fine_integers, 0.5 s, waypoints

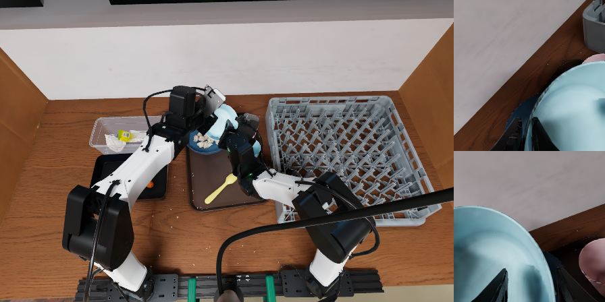R 459 -26 200, 97 10 -21, 0 -90 -44, 33. L 491 46 246, 77 -39 -50, -60 -70 -39, 7. Camera -13 2 849, 50 -1 -87, -3 -100 -1
45910,-2577,19953,-21669,4006,-17101,3286,49147,4624,24595,-24304,12240,-15645,655

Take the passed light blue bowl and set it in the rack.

46244,-3206,19882,-21834,3938,-17264,3159,49147,4624,24593,-24310,12234,-15646,0
